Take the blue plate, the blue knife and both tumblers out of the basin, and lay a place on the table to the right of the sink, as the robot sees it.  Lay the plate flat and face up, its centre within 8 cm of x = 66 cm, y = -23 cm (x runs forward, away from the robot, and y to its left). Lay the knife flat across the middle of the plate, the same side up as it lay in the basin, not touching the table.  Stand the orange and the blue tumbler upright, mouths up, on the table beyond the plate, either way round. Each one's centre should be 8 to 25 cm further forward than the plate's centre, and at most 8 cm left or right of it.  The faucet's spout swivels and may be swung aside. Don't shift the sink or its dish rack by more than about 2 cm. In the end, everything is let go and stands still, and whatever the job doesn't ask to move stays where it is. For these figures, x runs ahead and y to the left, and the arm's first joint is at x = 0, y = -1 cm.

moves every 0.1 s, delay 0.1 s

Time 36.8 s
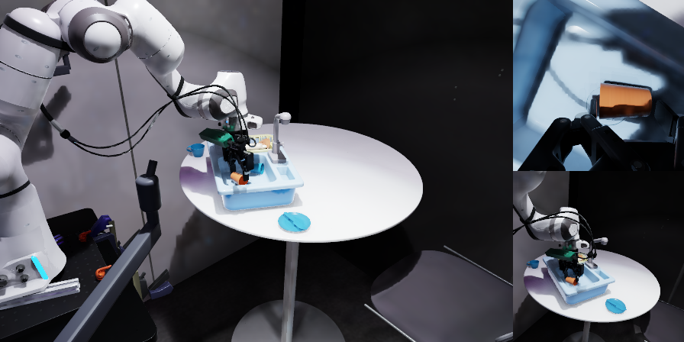C529 R484656522507599492436511576069e410527455

R500496499
R499497498
R499498497
R498498498
R499498498
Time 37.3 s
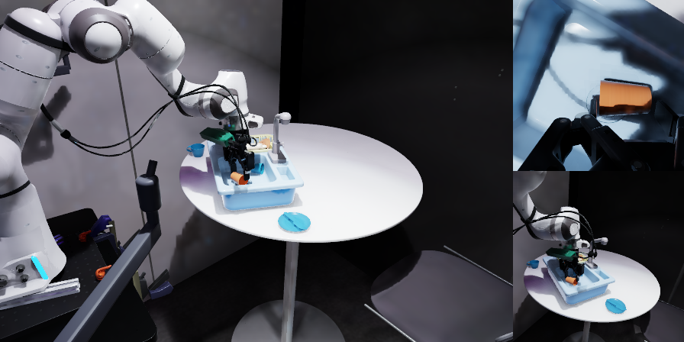C529 R485656522507599492436510576069e410527456

R498493499
R498487500
R497476501
R496465501501501500500
R495460499502507501500
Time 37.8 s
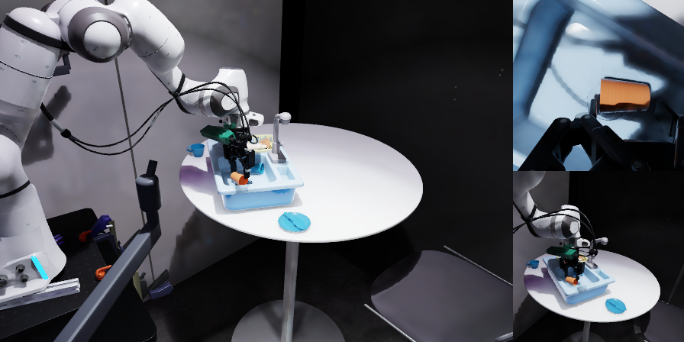C529 R485653523506599492436510576069e409526455

R494460495503512503500
R495465489504523507500
R496470485506532510500
R500478481507544516500
R503485479508552520500
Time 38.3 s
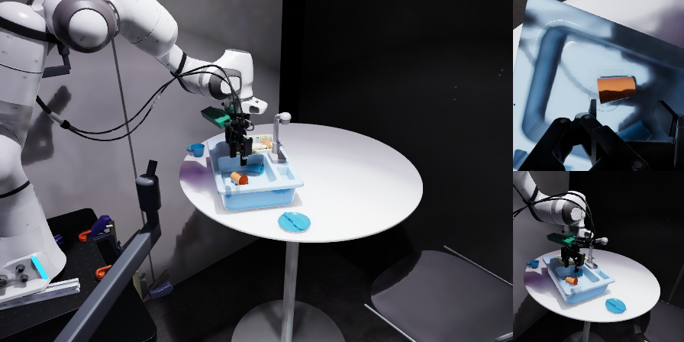C529 R483640522496600497453501589069e406522452

R507492479508558524500
R511498480508560527500
R514505484508560530500
R515510488507559532500
R514516494505553530500
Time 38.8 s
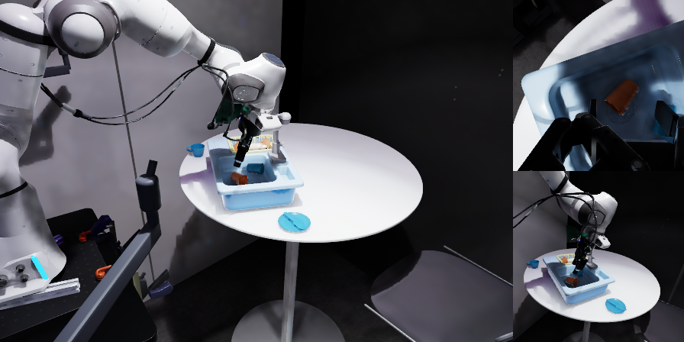C529 R484636514469592523524485596069e410523445

R513519498504547528500
R508522504501536523500
R504524508500529520500
R499525512498520514500
R496525513498513510500
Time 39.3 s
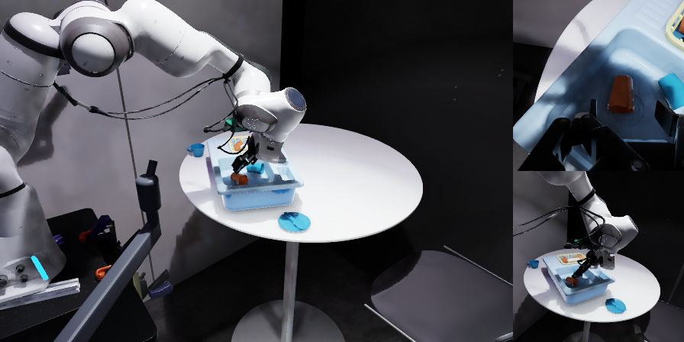C529 R487642514459578547569493572069e418530441

R498519509497509506500
R502513506497507503500
R505508503497506501500
R506505502497506501500
R506505501497506501500
